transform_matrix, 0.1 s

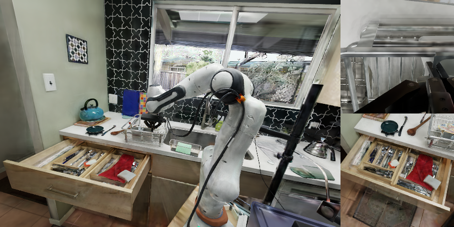R 514 -143 129, 14 -16 -98, 82 57 3, 3. Camera -86 472 529, 57 -77 -29, -78 -61 10
matrix: -0.552 0.821 0.144 0.514 0.805 0.570 -0.164 -0.143 -0.217 0.026 -0.976 0.129; gripper: 0.003

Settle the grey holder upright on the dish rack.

matrix: -0.558 0.817 0.147 0.524 0.804 0.576 -0.147 -0.138 -0.205 0.037 -0.978 0.131; gripper: 0.000
